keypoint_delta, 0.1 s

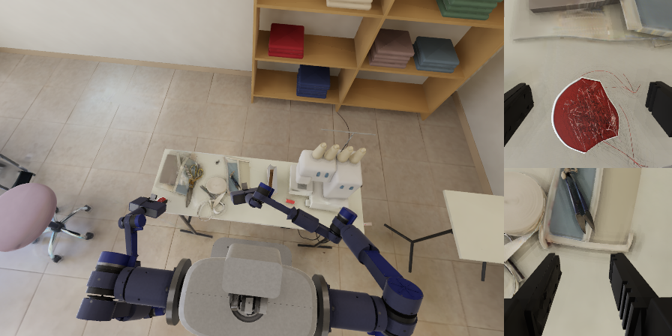R -22 1194 455, -21 84 51, 97 10 23, 29. L -470 1265 433, 19 76 62, 96 -1 -27, 68. Camera 1312, 2 90 44, 100 -2 0

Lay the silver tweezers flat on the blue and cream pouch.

R523491458516508497508506489 L500500500496500501504500499
